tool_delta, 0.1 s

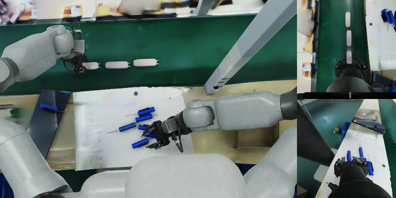R -11 1280 69, -54 81 -23, -39 0 92, 44. L -250 1322 373, 18 98 1, 5 0 -100, 40. Camera 1321, 0 98 18, 100 0 0

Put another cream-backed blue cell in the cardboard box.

R500500506500500500501 L502500489500500500501
